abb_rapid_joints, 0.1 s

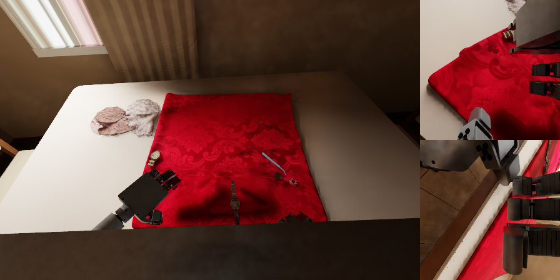R joints -127 67 -144 67 8 89 137, 199 -262 2, 49 26 -83, -84 -9 -53, 0, tips -61 -85 118, -59 -91 115, -31 -94 96, -6 -90 63. L joints -41 -108 -98 123 -88 -55 -55, 295 173 93, 3 7 -100, 97 -24 1, 85, tips -58 67 139, -77 161 130, -56 189 129, -11 105 32. Torso joints 60. Base. Camera 55 3 717, 62 -1 -78, -3 -100 -2
T_ROB_R: MoveAbsJ [-127.5,66.6,-144.1,66.8,8.1,88.8,136.8], vmax, fine, tool0;
T_ROB_R: g_MoveTo 0.0;
T_ROB_R: Set_thumb [-61.1,-85.3,117.7];
T_ROB_R: Set_index [-58.7,-91.2,114.8];
T_ROB_R: Set_middle [-31.5,-93.7,95.8];
T_ROB_R: Set_ring [-5.8,-90.1,63.4];
T_ROB_L: MoveAbsJ [-41.2,-107.7,-98.2,123.0,-87.8,-54.9,-54.6], vmax, fine, tool0;
T_ROB_L: g_MoveTo 85.0;
T_ROB_L: Set_thumb [-58.4,66.5,139.3];
T_ROB_L: Set_index [-76.5,160.5,130.1];
T_ROB_L: Set_middle [-55.7,188.6,129.3];
T_ROB_L: Set_ring [-11.1,105.0,32.4];
Set_torso [60.3];
Set_base [0.0,0.0,0.0];

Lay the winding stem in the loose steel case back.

T_ROB_R: MoveAbsJ [-127.9,65.7,-144.1,69.0,8.3,87.5,136.6], vmax, fine, tool0;
T_ROB_R: Set_thumb [-61.1,-85.2,117.7];
T_ROB_R: Set_ring [-5.7,-90.2,63.9];
T_ROB_L: g_MoveTo 86.4;
T_ROB_L: Set_thumb [-58.1,67.2,138.8];
T_ROB_L: Set_index [-76.2,159.9,130.1];
T_ROB_L: Set_middle [-55.6,188.4,129.3];
